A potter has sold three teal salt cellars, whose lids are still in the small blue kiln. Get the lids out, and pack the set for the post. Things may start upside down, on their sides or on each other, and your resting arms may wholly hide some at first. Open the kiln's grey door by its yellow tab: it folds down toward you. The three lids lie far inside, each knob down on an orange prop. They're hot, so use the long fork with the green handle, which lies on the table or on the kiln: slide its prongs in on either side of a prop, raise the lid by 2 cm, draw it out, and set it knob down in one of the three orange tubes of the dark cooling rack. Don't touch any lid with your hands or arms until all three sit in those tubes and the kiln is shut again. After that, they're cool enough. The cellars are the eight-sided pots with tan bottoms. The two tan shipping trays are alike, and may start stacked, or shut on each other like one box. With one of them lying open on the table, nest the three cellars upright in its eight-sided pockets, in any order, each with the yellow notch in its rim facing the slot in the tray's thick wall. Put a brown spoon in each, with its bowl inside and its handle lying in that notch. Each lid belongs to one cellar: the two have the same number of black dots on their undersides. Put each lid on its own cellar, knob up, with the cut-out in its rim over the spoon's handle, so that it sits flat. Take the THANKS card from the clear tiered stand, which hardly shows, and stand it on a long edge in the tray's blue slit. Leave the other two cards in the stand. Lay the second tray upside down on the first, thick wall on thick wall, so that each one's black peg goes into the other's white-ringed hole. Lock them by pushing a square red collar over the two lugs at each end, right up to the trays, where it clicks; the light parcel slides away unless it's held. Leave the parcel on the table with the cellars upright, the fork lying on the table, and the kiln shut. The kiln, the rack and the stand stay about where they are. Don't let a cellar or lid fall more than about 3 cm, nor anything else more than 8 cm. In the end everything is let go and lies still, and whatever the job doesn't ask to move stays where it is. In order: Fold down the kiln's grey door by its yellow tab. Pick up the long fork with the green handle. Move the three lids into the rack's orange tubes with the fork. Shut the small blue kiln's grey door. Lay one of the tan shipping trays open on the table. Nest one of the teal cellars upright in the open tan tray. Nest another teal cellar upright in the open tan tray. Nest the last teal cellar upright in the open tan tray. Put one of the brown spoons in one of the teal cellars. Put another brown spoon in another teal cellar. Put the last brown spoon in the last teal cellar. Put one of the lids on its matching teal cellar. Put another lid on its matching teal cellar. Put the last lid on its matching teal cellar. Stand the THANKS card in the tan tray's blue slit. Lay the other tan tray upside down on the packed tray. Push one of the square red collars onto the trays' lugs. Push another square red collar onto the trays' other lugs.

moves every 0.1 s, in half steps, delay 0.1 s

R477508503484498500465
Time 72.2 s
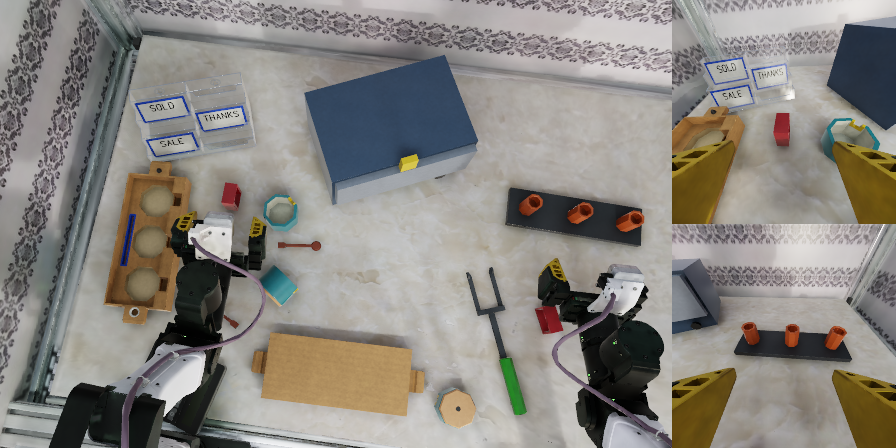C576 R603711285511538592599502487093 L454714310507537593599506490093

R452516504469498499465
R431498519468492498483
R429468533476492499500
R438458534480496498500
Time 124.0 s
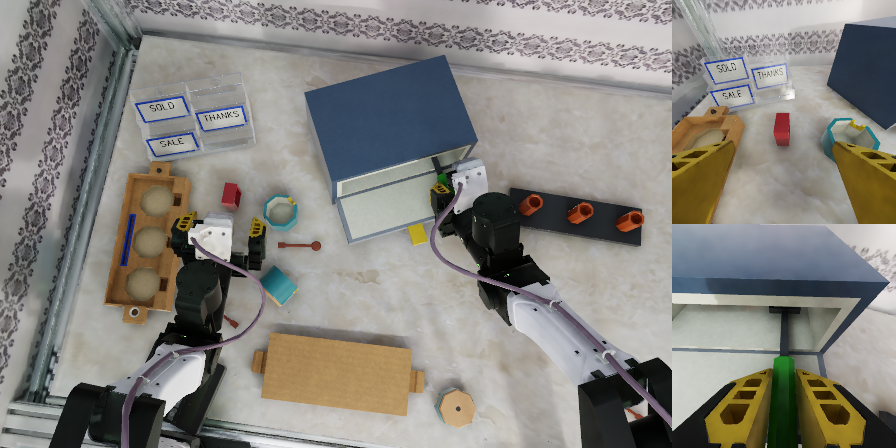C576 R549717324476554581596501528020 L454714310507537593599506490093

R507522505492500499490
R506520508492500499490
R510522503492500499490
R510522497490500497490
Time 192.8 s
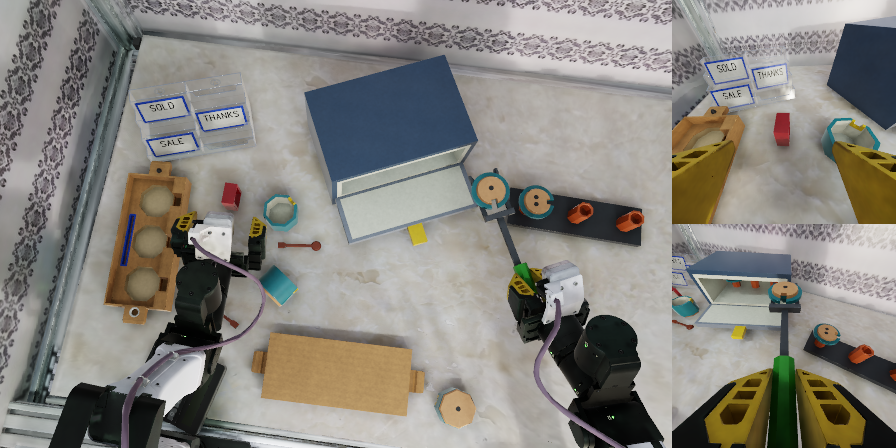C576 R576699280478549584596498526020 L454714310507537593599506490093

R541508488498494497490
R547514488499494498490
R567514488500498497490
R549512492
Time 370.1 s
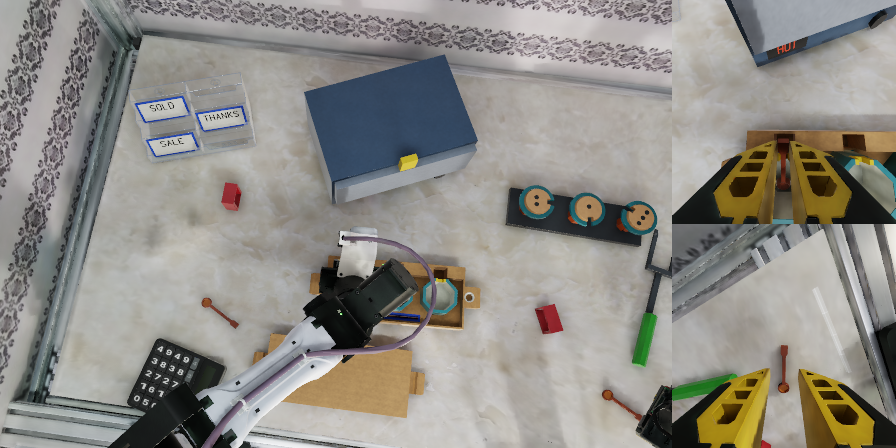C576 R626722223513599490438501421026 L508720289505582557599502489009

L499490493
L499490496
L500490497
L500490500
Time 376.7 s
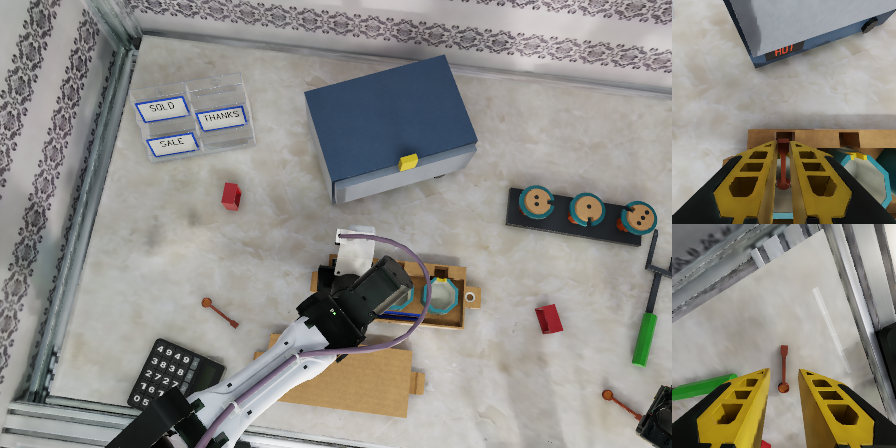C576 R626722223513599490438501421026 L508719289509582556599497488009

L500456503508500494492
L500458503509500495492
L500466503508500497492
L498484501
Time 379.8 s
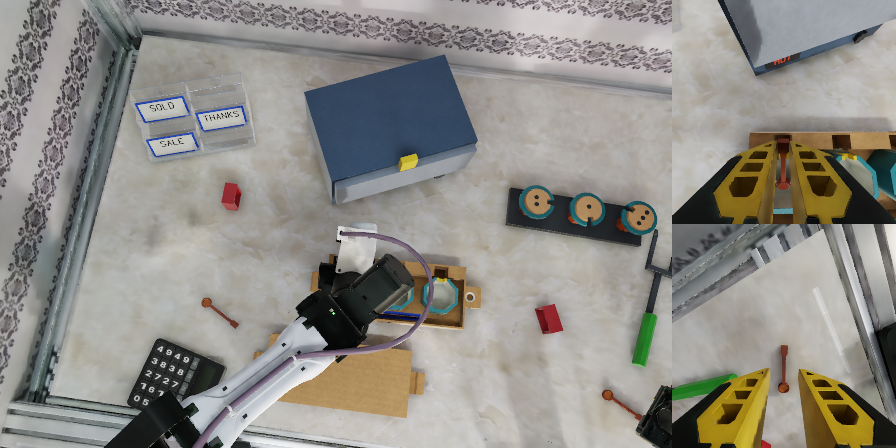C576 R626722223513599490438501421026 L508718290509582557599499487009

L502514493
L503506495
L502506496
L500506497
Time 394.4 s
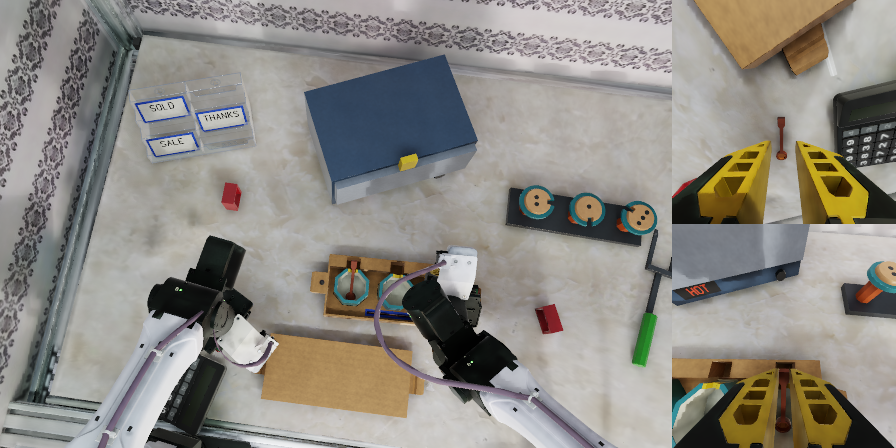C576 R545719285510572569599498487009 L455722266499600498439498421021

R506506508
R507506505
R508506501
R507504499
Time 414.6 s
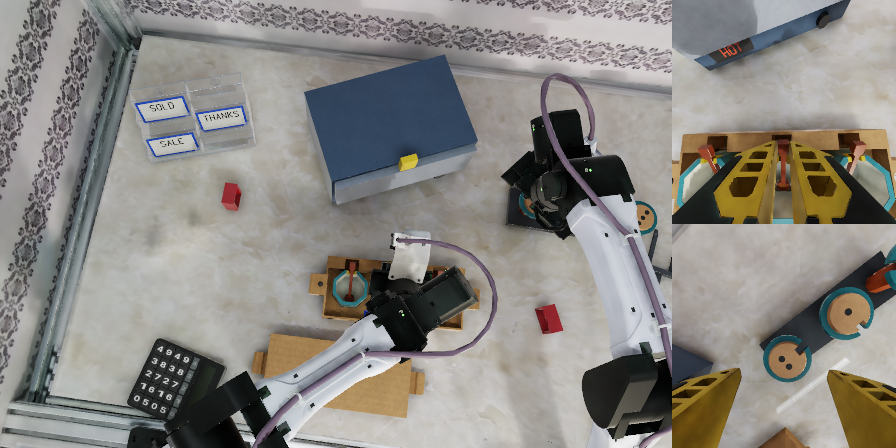C576 R587712314521596521564503424083 L527719287506582556599502486009

L494502499
L496502498
L496502498
L496502498
L496502498
L496502498
L496502498
L496502498
L498502497
L498502497498500501514
L496502498498500501513
L496502498498500501511
hold
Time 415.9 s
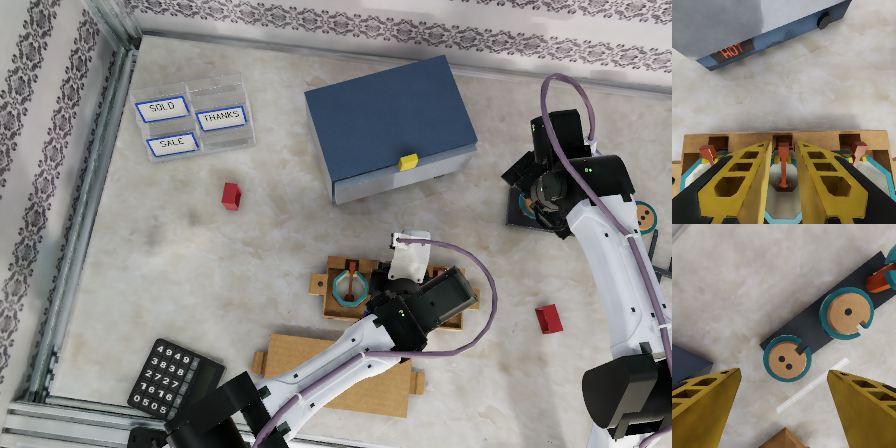C576 R587712314521596521564503424083 L527719287506582556599503486021

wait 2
R504516499495506504500 L499490498500500497500
R510532497492514506500 L500478500503500495500
R510540500492514506500 L502462499505500491500
R507546502491510505500 L504448502506500488500
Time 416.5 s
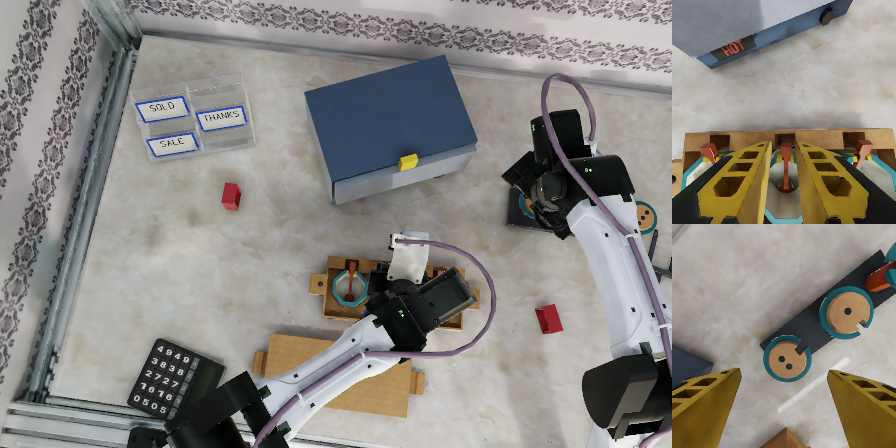C576 R587712314521596521563504422083 L526720286505583556599504486021

R508550504489508506500 L505436503508500484500
R510554503488506504500 L508432504509500483500
R508550504488506504500 L507442502507500487500
R508546504491506505500 L507450502506500488500
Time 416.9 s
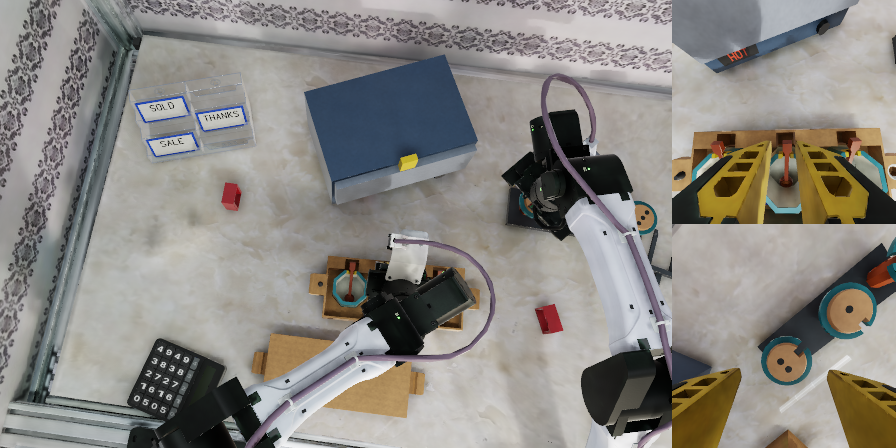C576 R588714313521596519561502421083 L526716286508582557599501486021

R507542505491506505500 L505452503506500488500
R508544504491504505500 L507448502507500487500
R508546504491504505500 L507442502507500487500
R508548504491504505500 L507442502507500487500
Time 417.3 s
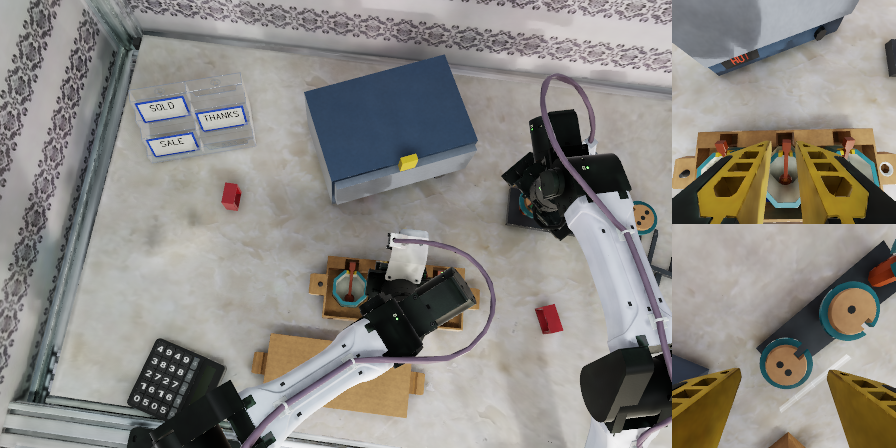C576 R588714314521596519561502421083 L526714286509581558599500486021

R507546505491504505500 L505450503506500488500
R505546503491504505500 L507456502506500488500
R504544505491504505500 L507458502506500488500
R504540505492504503500 L507460502506500488500
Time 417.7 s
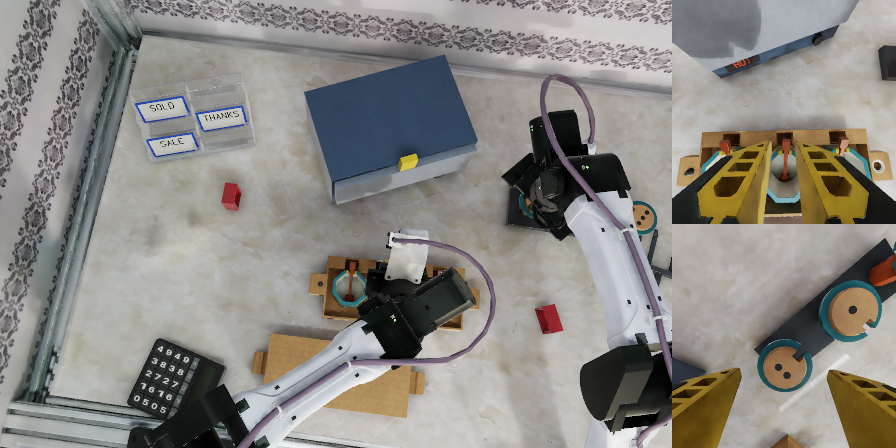C576 R588715314521596518561502421083 L526713286509581558599499486021

R504538505492504503500 L507460502506500488500
R504534502492504503500 L507462502504500489500
R503522500 L507466502505500491500
R502506499 L507478502502500493500
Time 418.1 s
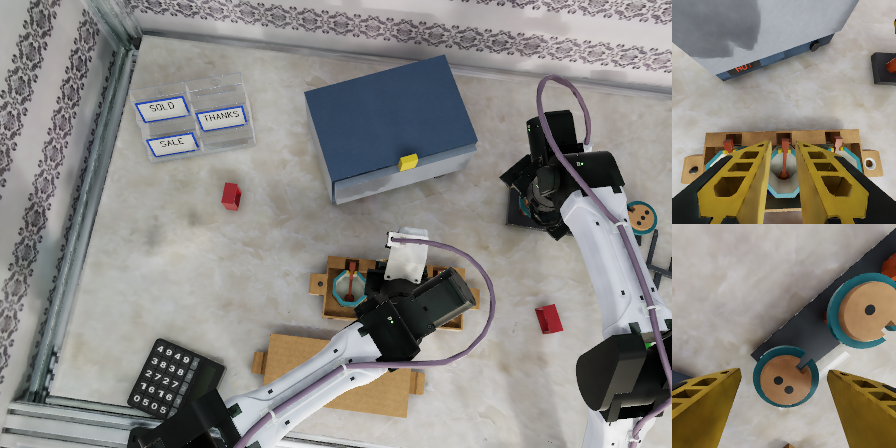C576 R589721314520597514559500420083 L526709286512580560599496486021

L507492502
R499496498 L505498503
R500496500 L506498501
L506498501
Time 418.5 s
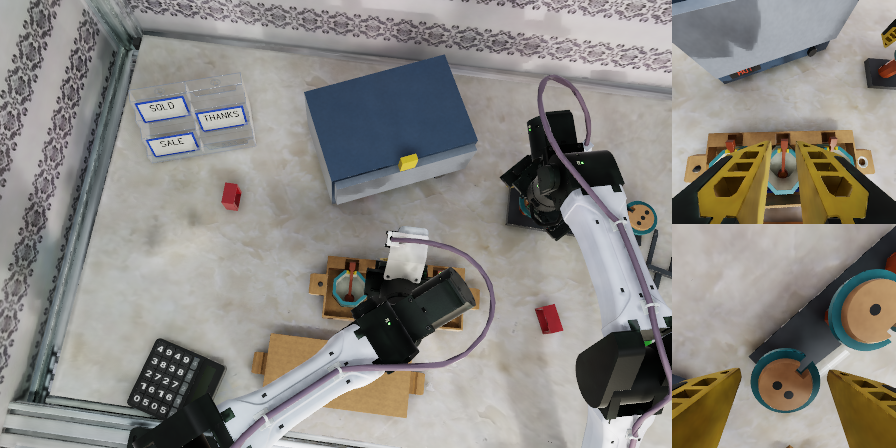C576 R589720314519597514559500419083 L526708286512579560599496486021

L506498501
L506498501
L506498501
L506498501
L504498502
L506498501
L506498501
R500500500500498500460 L506498501
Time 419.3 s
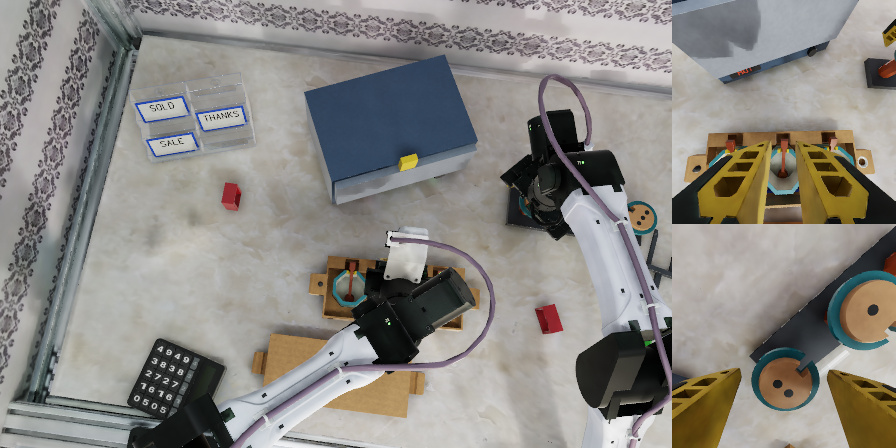C576 R589720314519597514559500419083 L526708286512579560599495486021

R500500500500498500460 L504498502
R500500500500498500460
R500500500500500500460
R500500500500500500460
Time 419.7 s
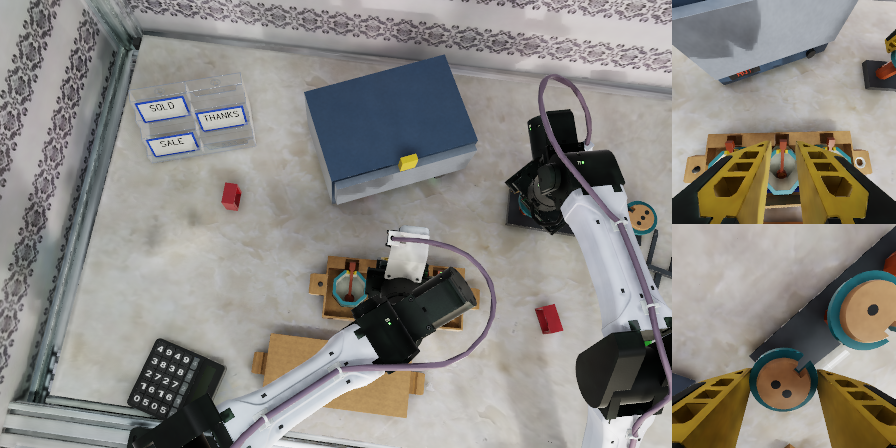C576 R589720314519597514559500419059 L527708287513579560599495485021

R500500500500500500460
R500488500503500500490 L522490498499510486512
R501476502507500499490 L543478496498520471512
R500464500510500500490 L548470493495528461506
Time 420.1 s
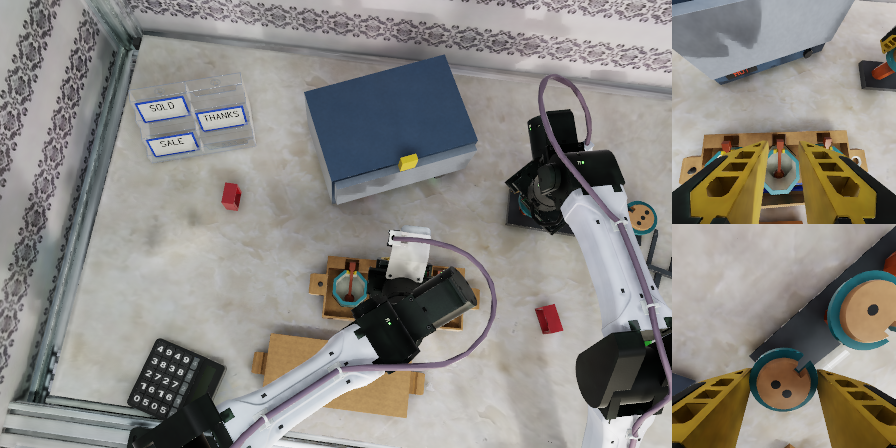C576 R589720314519597514559500419059 L530707286519579559598489483033

R500452500510500500490 L538464490495532455500
R498428504518498501490 L527464489494534454500
R496406508525498503490 L529464485494536451500
R486388508533496512490 L535464483494538451500
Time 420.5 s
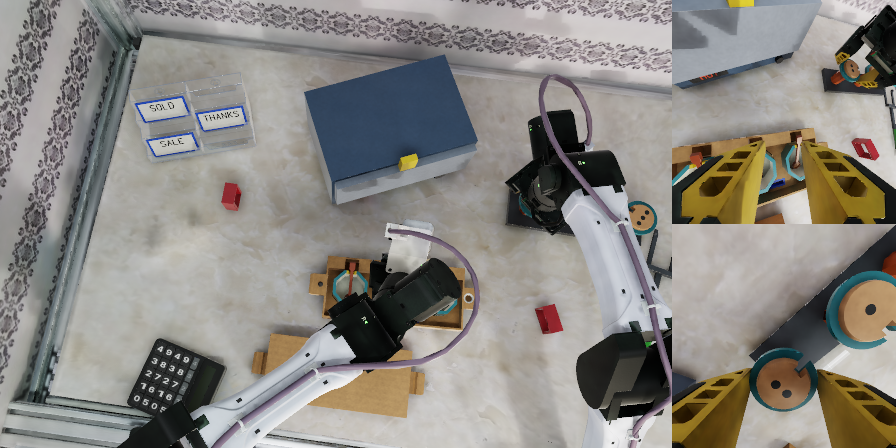C576 R589718314519597516559501419059 L534702286543574552590466473033

R479382512540494522490 L538462480496540450500
R470402498540490532490 L538458480497542448500
R467420493542486541490 L537454479499542447500
R465432484542484546490 L537450479501540446500
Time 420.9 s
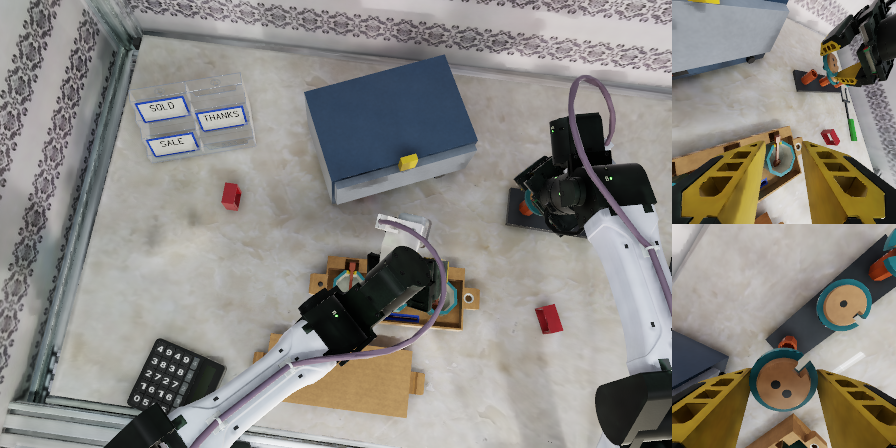C576 R586706310507596527559518421059 L538699286566563541575445464033

R463432489545482551490 L537446476499540444500
R460428491547480552490 L534444476499540444500
R458422492549480553490 L531444475499538444500
R455420492552478553490 L531448475498538446500
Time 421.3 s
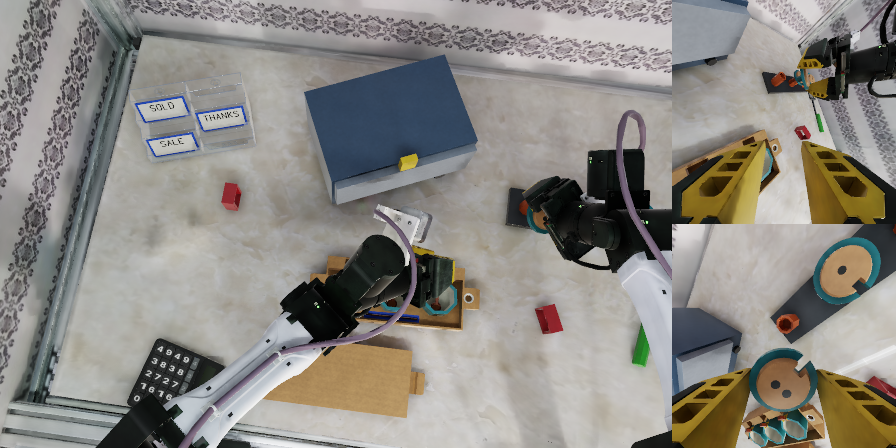C576 R583703303483591538554541426059 L542692285585544529553428455033

R454420488552478553490 L530456474496538447500
R454418488552478553490 L529468475493538449500
R457416488552478553490 L523482474491538453500
R456414486554478552490 L519486475491536453500
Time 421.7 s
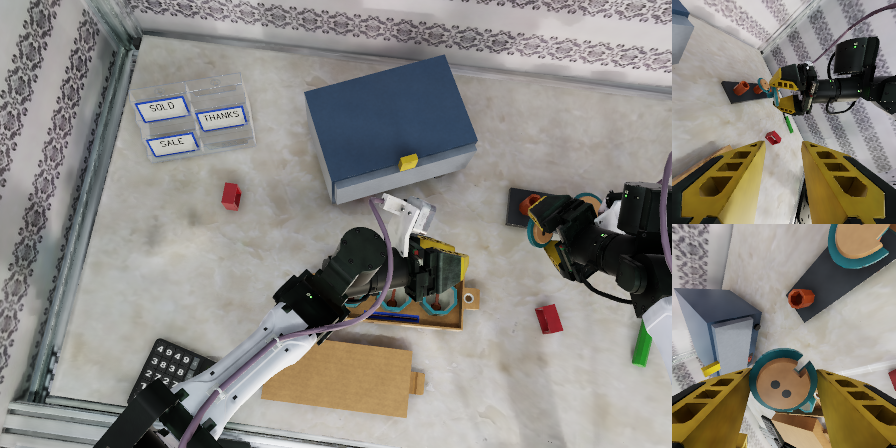C576 R580699297460578548545563436059 L547684284597521515526417450033

R458412482552480553490 L516484475492536455500
R458408479552480553490 L526490472493534459500
R460404478555480553490 L535498470493534465500
R462402474555480553490 L543502477497526477500
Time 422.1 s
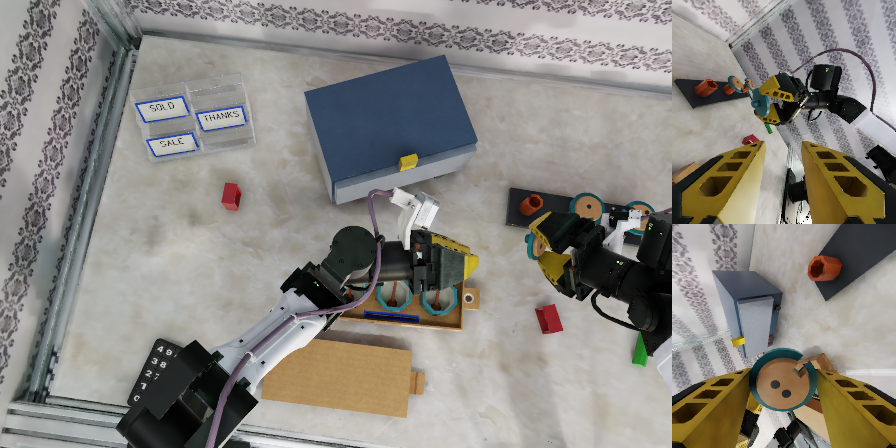C576 R576694291440558556529580448059 L551683283600502502503412453033

R462400471557480552490 L544498485503520485500
R464396470558480551490 L532492482505514491500
R467394468558480548490 L522500480505510493500
R473402475550482534490 L511514481500508497500
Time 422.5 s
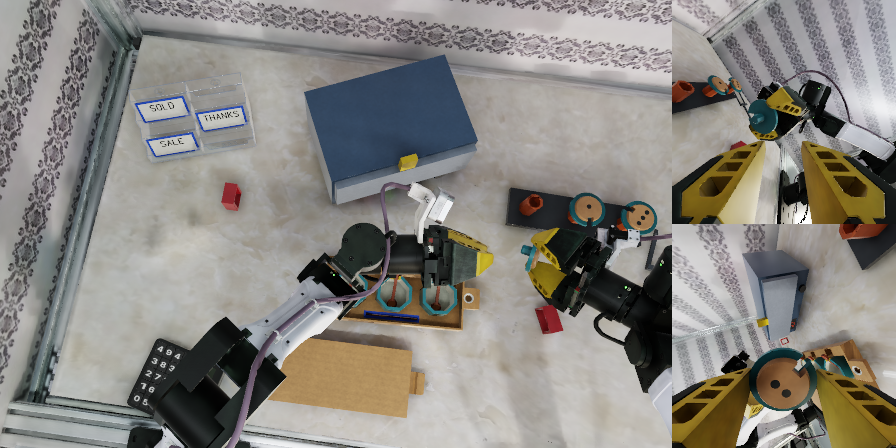C576 R572690286427532561508592461059 L556681284600495496494413452033

R478406472548482528490 L508520484498506501500
R478412469545484525490 L509522485498506501500
R479426461541484523490 L509524485498506501500
R484434467535488516490 L507522487498506501500
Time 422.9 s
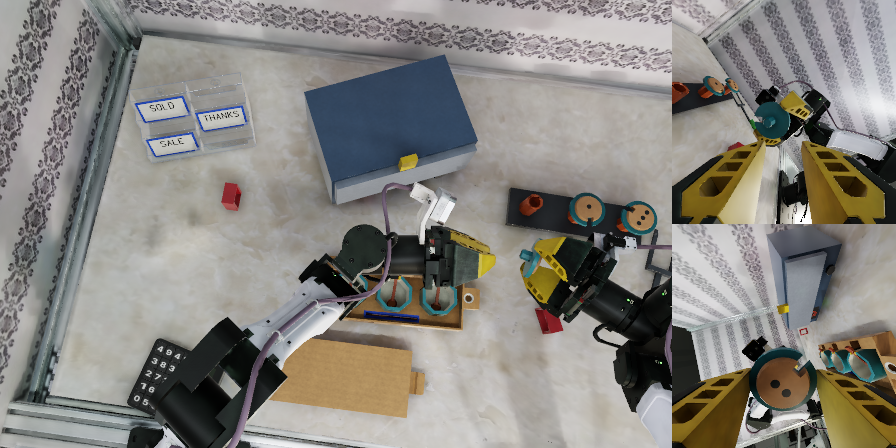C576 R569685283421514560494595471059 L556681283600495495493413452033

R487444474530490509490 L504514492
R491460479524492504490 L499504496
R490476477518492504490
R491488479514494504490
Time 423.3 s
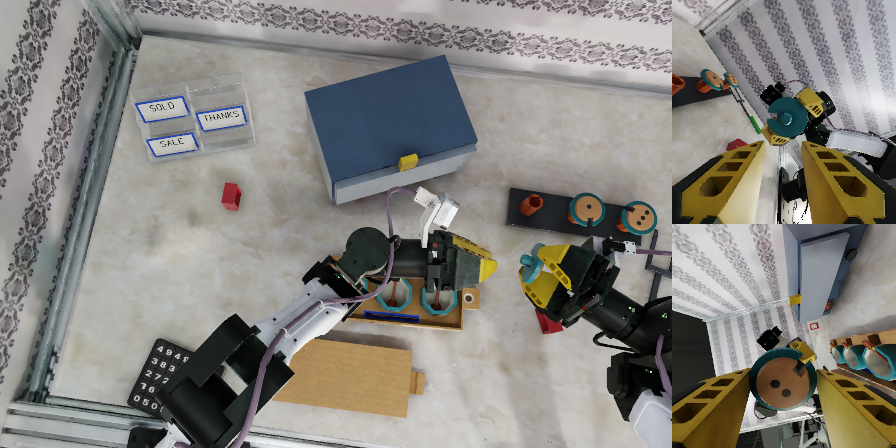C576 R568681282420506559490597477059 L557683282600495493492413452033

R491494479511494504490
R491496482510494503490
R493490485513494500490
R493486488514494499490
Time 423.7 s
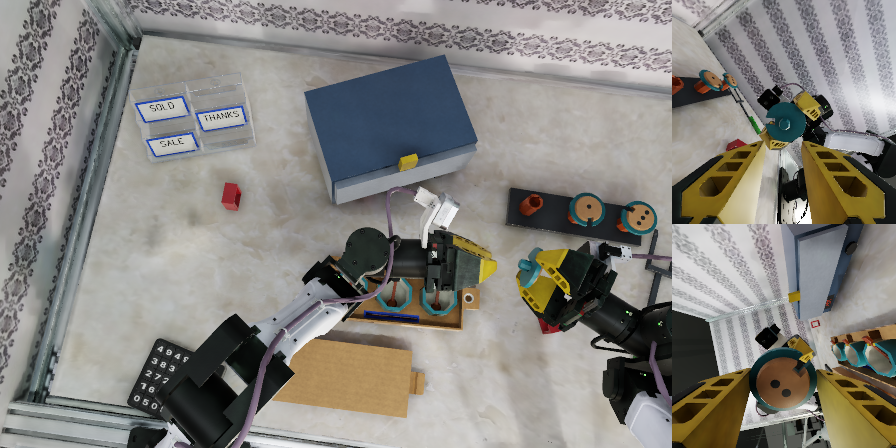C576 R568682281419504559487596476059 L557683282600495493492413452033

R493488488514496499490
R494488487512496499490
R494488487512496499490
R494486489512496499490
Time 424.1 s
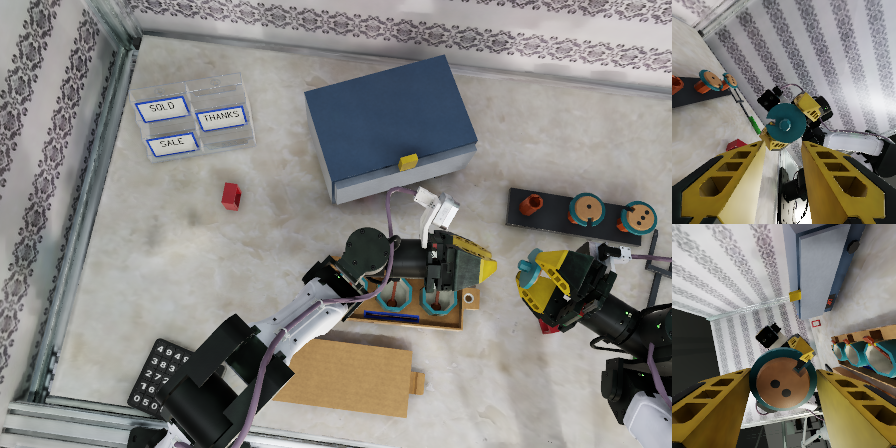C576 R568682280419503559487596477059 L557683282600495493492413452033

R497486492512496499490
R496488495509498498490
R499494498
hold
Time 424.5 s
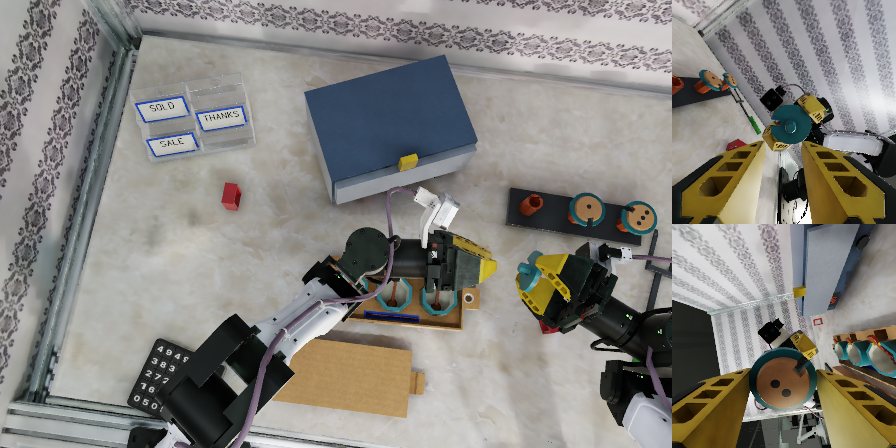C576 R567681279418501557488597481059 L557683282600495493492413452033

hold
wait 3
L512494493503504498500
L527488486508508494500
L527488486508508494500
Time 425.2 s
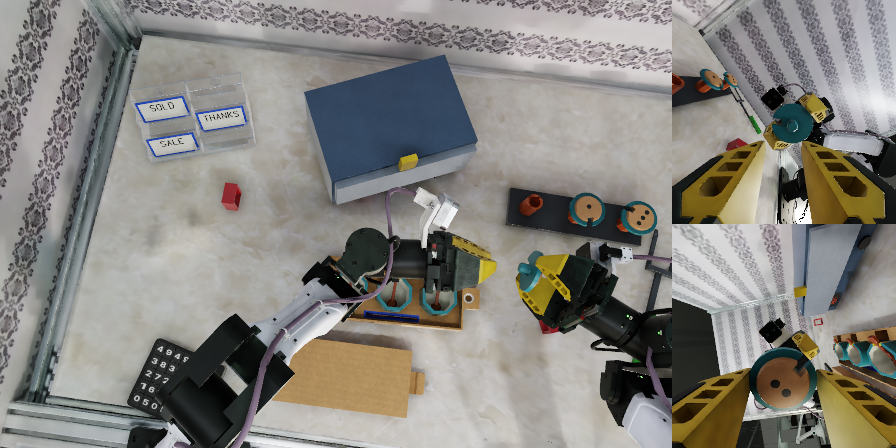C576 R567680279418501557488598482059 L557684281600495493492412452033

L534482486511508491500
L534474488513508490500
L535468493514508489500
L533470494513506490500
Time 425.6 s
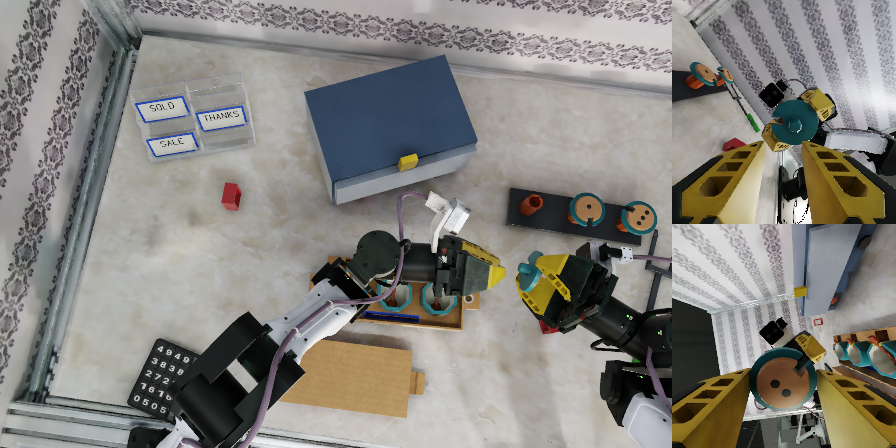C576 R567680279418501557488598482059 L562684279599494489490413452033

L529474495511506491500
L526480495511506491500
L522482495509504493500
L522482495509504493500
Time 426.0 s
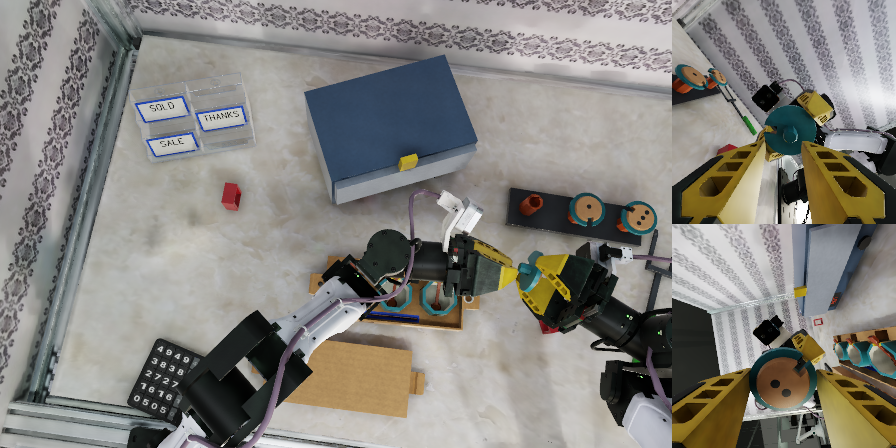C576 R567680279418501557488598482059 L565683279599493487487414451033

L525480496511504491500
L523478497511504491500
L518480496509502493500
L513480497509502493500
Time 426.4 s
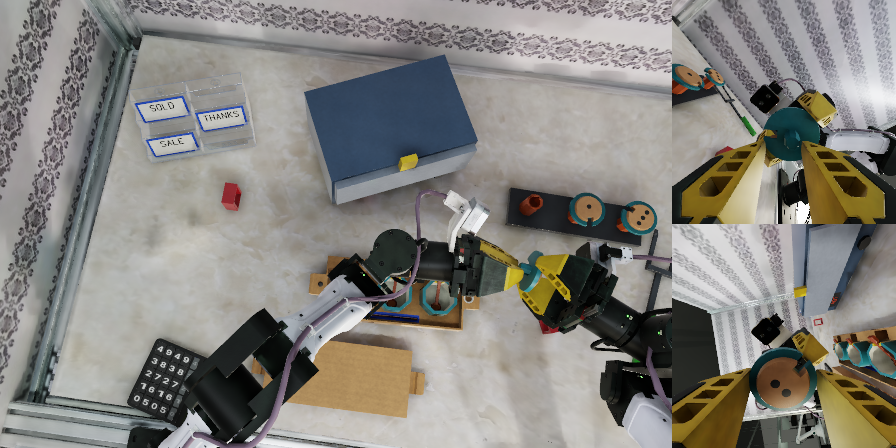C576 R567681279418501557488598481059 L566683278599492486486414450033

L512480499509502493500
L512480499509502493500
L512480499509502493500
L509482498508502494500
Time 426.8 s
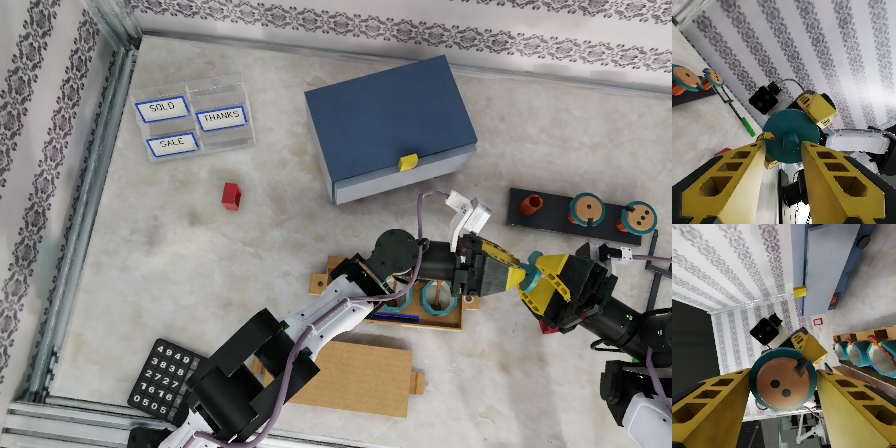C576 R567681279418501557488597481059 L567682278599491485485415449033

L505488496506500495500
L502496499
hold
hold
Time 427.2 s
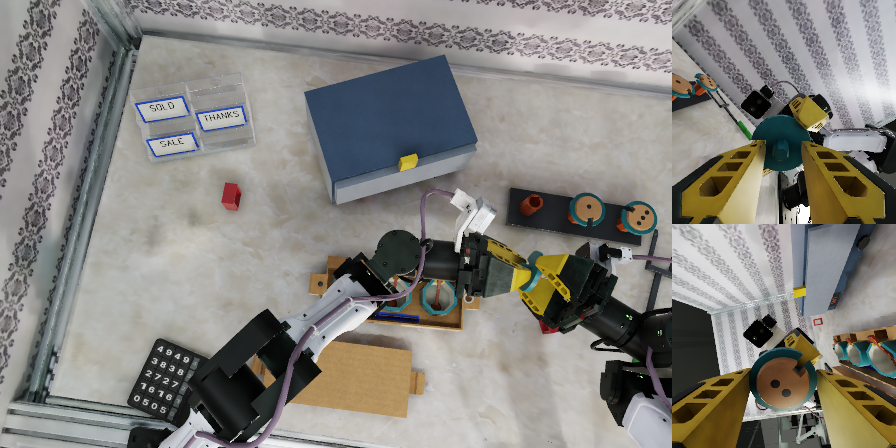C576 R567681279418501557488597481059 L568680278598489485483417447033

hold
L500502503498500501467
L498500501498500501467
L500498500500500500488
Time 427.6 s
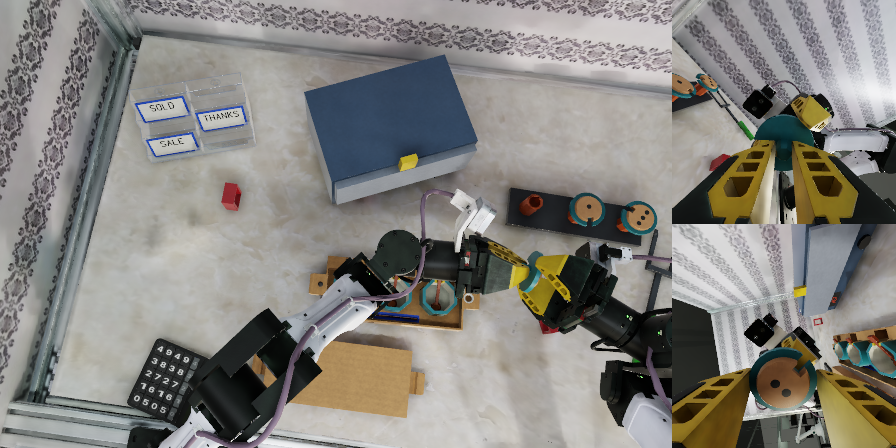C576 R567681279418501557488598481059 L568681278598490485483417447014

L498498501498500501487
L498500501498500501487
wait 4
R500498500498500501521
R500498500498500501521
R500498500498500501518
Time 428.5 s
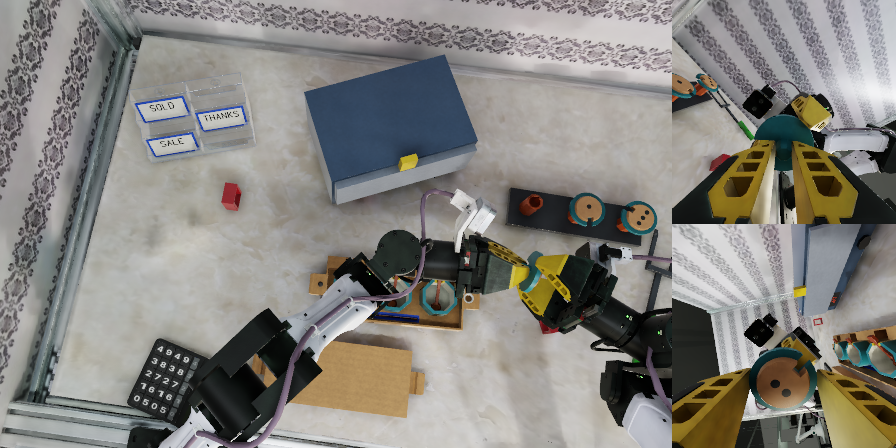C576 R567681279418501557488598481078 L568681278598490485483417447014

hold
hold
hold
R518510478496496498500
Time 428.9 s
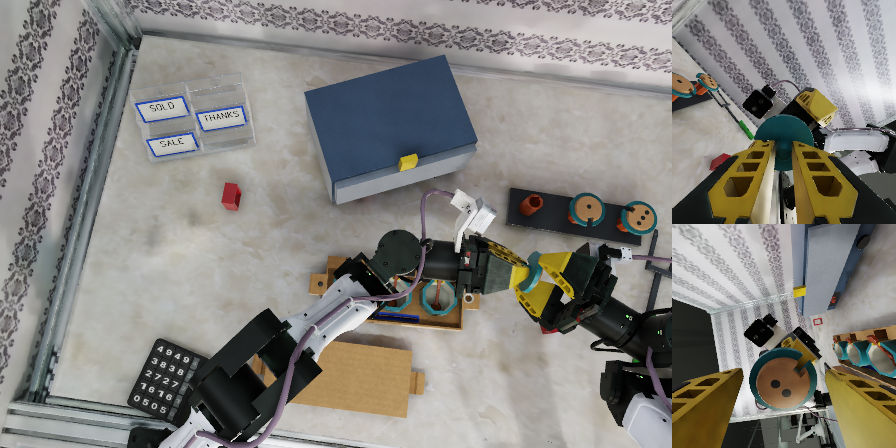C576 R567681279418501557488597481079 L568681278598490485483417447014

R535524457493492498500
R542530449492490496500
R540538453498486484500
R537542460502482470500
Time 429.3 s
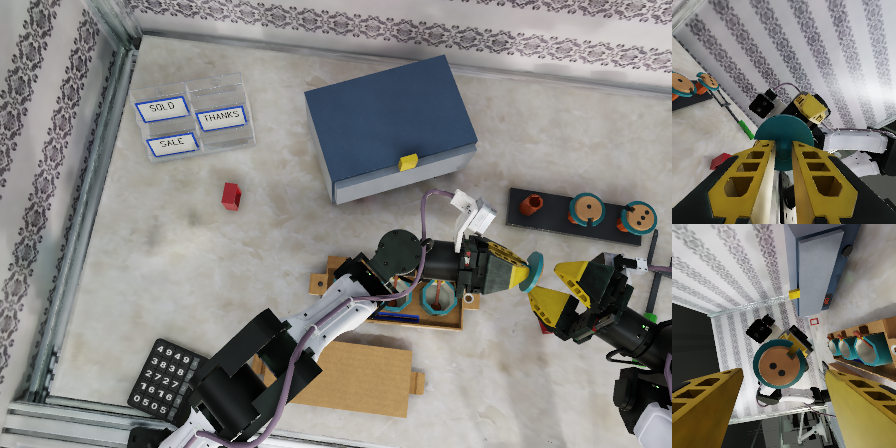C576 R574684274418505557490597477079 L568681278598490485483417447013

R544526481511480459500 L490522497510504513490
R549516494517478451500 L479548496518510526490
R557522504516478446500 L471554492529514536490
R570534514514478440500 L463542491537516540490
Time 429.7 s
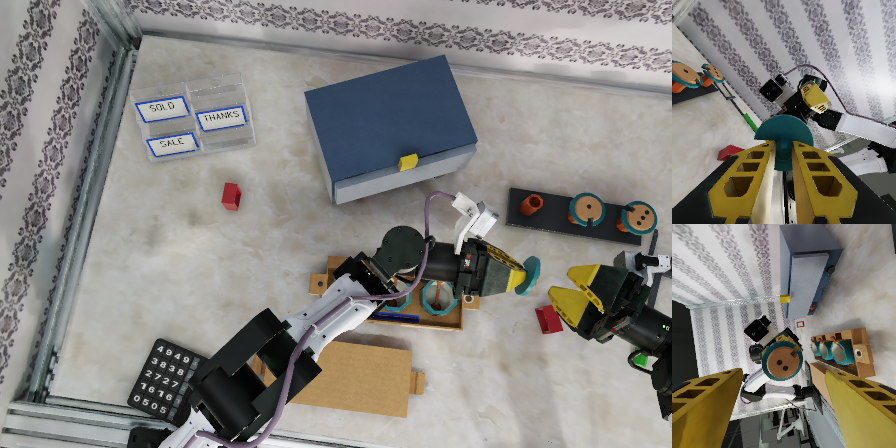C576 R581684276418517555510598484079 L567689277598502480490417445014

R575542517512478437500 L459522489543518538490
R575546514512476434500 L459512487547522537490
R569548509510476436500 L460510485547524537490
R558550503507476441500 L458516485547524540490
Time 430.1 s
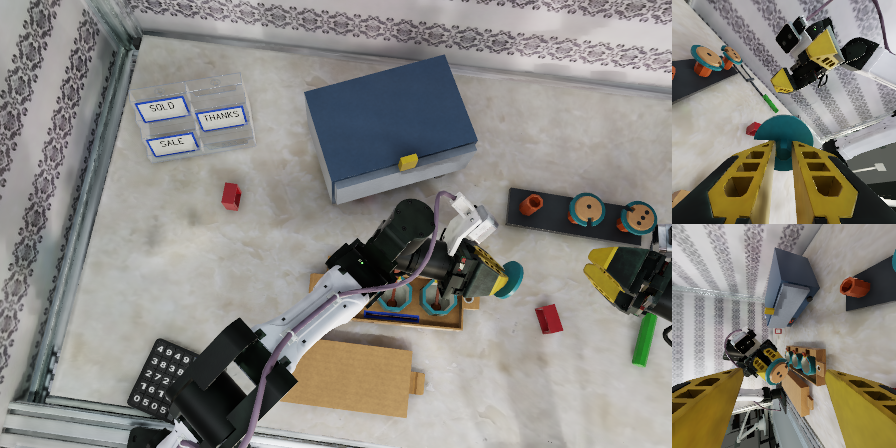C576 R595687283424538553542591495079 L563692277594525475501428431013

R551548503505478445500 L455522482545524541490
R556544512506480447500 L455524482545522541490
R562544517505482448500 L455524485546520542490
R566544522506484449500 L454524490546520542490
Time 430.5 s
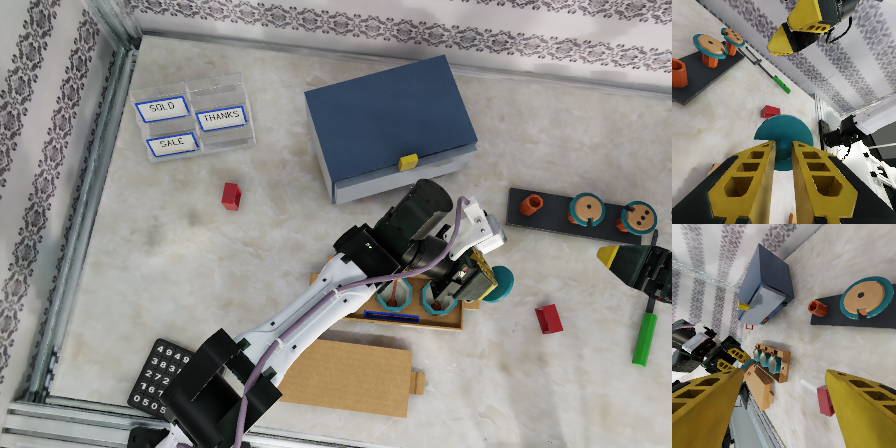C576 R602691286434556549567574505079 L558695276584546473505443418013

R570544524506486449500 L455524492545520544490
R568544525506486449500 L457530491545520544490
R568542528507484448500 L459540487542520546490
R569540532509484447500 L460550485540520547490
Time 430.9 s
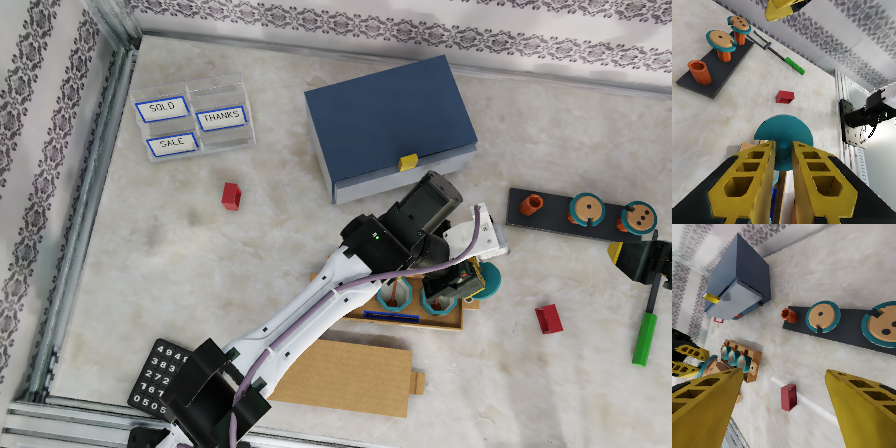C576 R611695289447570548583555511079 L553695277573565479506464407013

R571538535512484447500 L460550488538520549490
R572538540513484446500 L461554493538520549490
R575536543512482444500 L461558495537518550490
R577536546514482443500 L459560497537518550490
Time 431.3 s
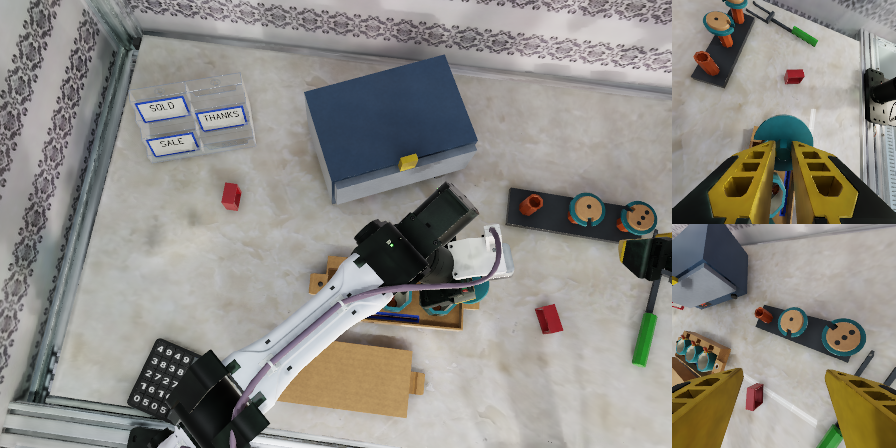C576 R620699292463579549593531519079 L550697276559580488503484401013

R577534549514484443500 L462558497537518550490
R574534546513484446500 L465552497534518547490
R557528539511488459500 L473544498524514537490
R544536536506488469500 L478548497516512533490
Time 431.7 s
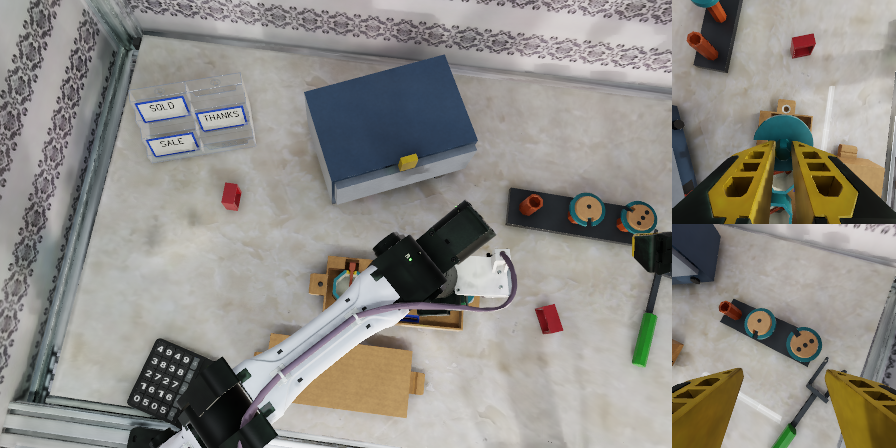C576 R630701297481583552596506526079 L546701275543590499497500400013

R533542532503488475500 L480554498510508528490
R528548532501488479500 L486556496507508525490
R520542528500490484500 L488550491505508522490
R510540525498492491500 L490546490502506519490
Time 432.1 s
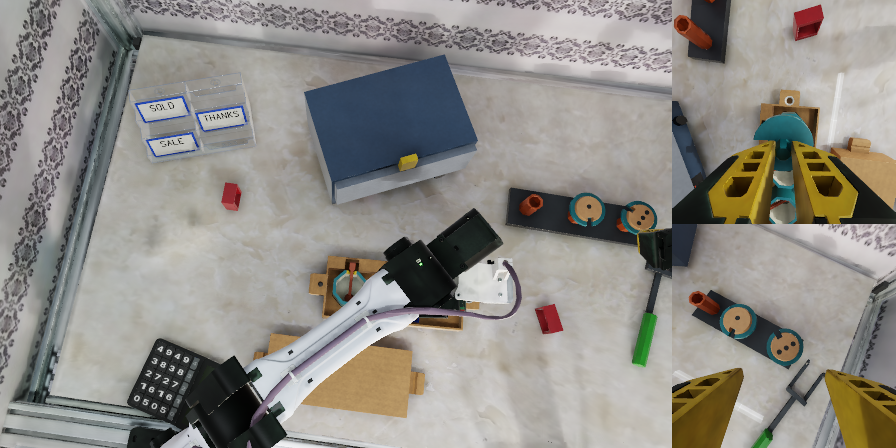C576 R634704299488584553596496529079 L545705276536593502495504400013

R500538523498492497500 L490544490498506517490
R496540524497492500500 L491544492497504515490
R491538525496492501500 L493546491497504515490
R493536526497492502500 L493544491497504515490
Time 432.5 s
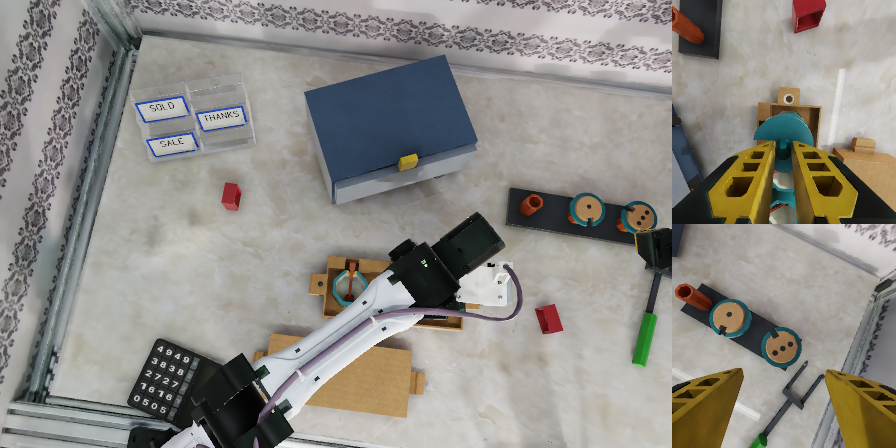C576 R634708299487585551595496530079 L545708275534594501494503400013

R493530526498494501500 L493540491496504514490
R495522522 L493534491497504512490
R496516521 L493530491497504512490
R498516520 L493524491499504511490
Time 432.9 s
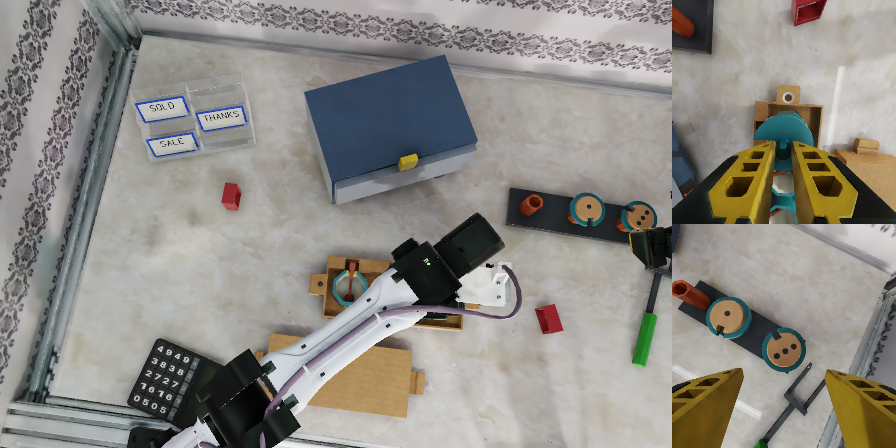C576 R633710300486586550595498531079 L545709275533594500494502400013

R498516520 L493524491499504511490
R498516520 L493524491499504511490
R498514517 L493524491499504511490
R500506513 L494522492497504510490
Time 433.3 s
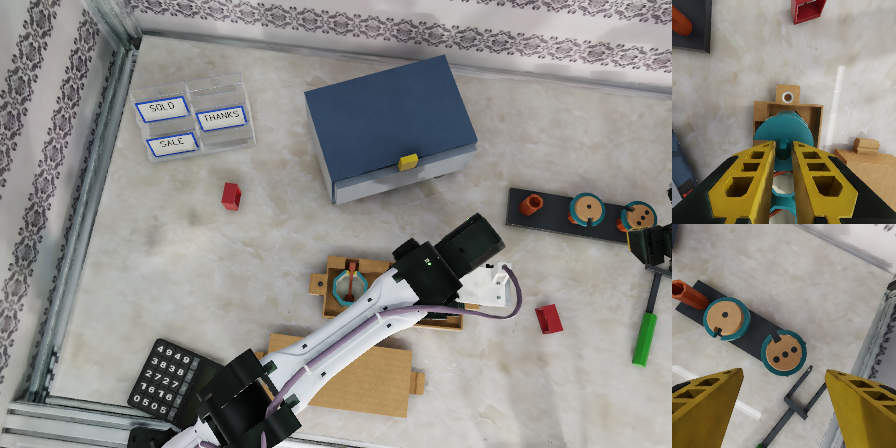C576 R633712302486586549595498531079 L545711275531595499494501400013

R501500507 L495514494499504506490
R501496504 L496504498
hold
hold
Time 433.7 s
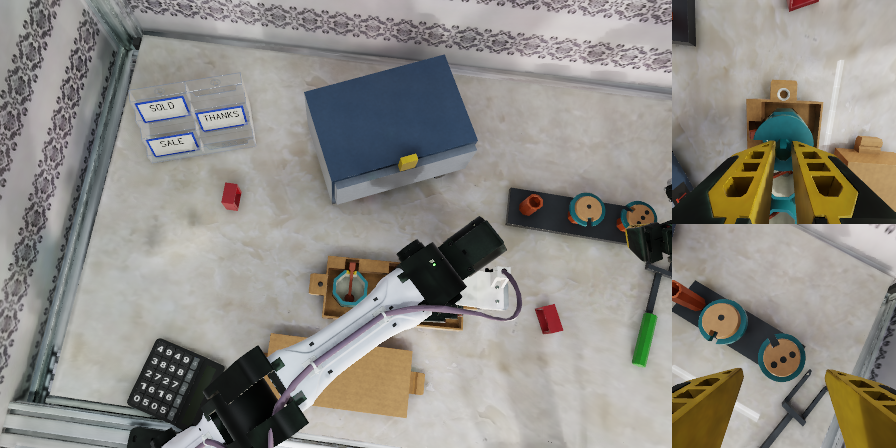C576 R633712303486585550595497532079 L545713274529596499492501400013

hold
L499504498498500501490
L499510498
L500516500498500504490
L500524500
L500528500497500505490
L502528499497500505490
